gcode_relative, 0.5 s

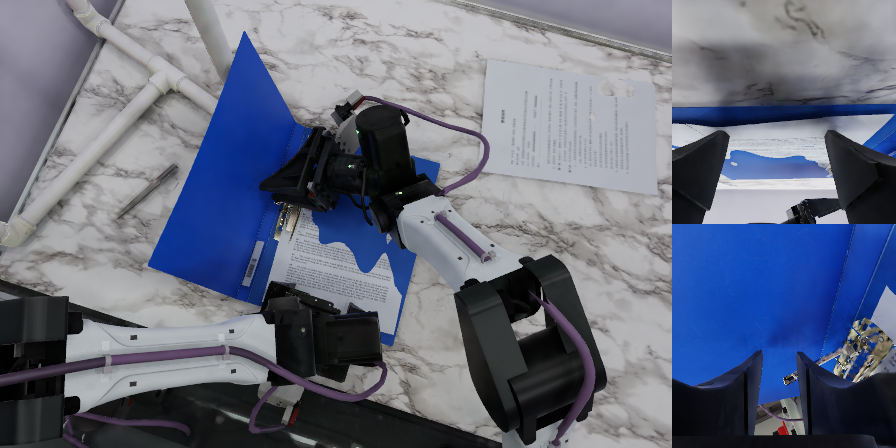R 318 140 69, -3 93 -38, -2 -38 -93, 34. L 176 29 14, 16 -1 -99, 2 100 -1, 89. Camera 129 -11 748, 23 7 -97, 29 -96 0

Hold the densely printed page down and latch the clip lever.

T1 G91 G1 X-0.8 Y0.0 Z-0.1 A0.0 B0.0 C0.0 S34.5
